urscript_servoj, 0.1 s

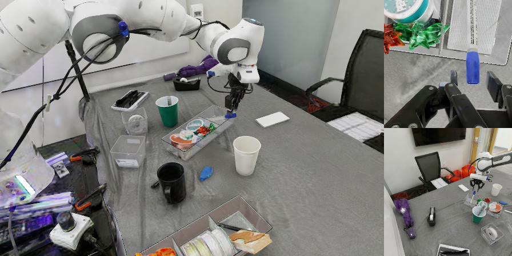R joints -16 59 19 -63 -9 115 60, 743 -23 105, -10 16 -98, 89 46 -1, 43. Camera 244 -727 617, 34 75 -57, 89 -45 -6
servoj([-0.2840, 1.0296, 0.3403, -1.1054, -0.1578, 2.0082, 1.0479])
rq_move(130)

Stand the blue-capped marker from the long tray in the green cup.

servoj([-0.2724, 1.0782, 0.3336, -1.0819, -0.1628, 2.0443, 1.0525])
rq_move(129)
